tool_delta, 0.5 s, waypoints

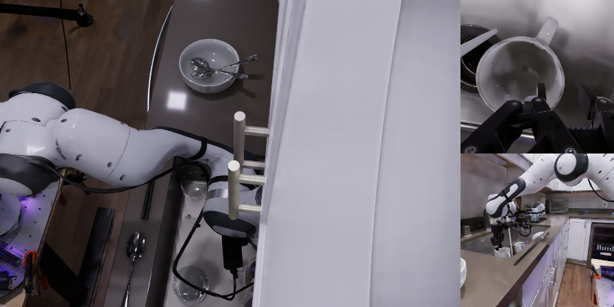R 82 1216 387, 0 100 0, -8 0 100, 40. Camera 1135, 0 87 48, 100 0 0

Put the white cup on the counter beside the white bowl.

R502505550500500501499
